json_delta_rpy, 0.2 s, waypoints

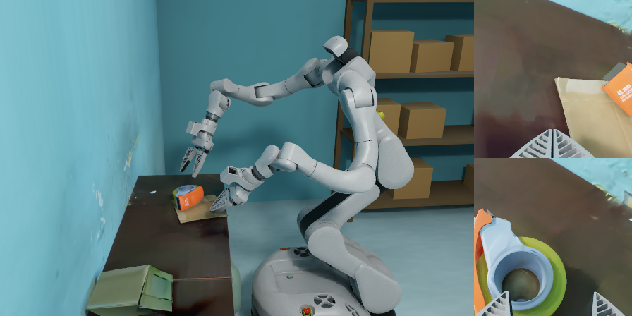R 613 -67 122, 43 33 -84, 62 -79 0, 72. L 522 227 77, 64 -30 -71, -2 -92 38, 0. Camera 594 1784 854, -10 -93 -34, -99 10 0

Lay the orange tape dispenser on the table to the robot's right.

{"right": {"position": {"x": 25.3, "y": 18.4, "z": -31.3}, "rotation": {"roll": 0.0, "pitch": 0.2, "yaw": 0.1}}, "left": {"position": {"x": 0.0, "y": -0.5, "z": 0.0}, "rotation": {"roll": 0.1, "pitch": 0.0, "yaw": 0.1}}}
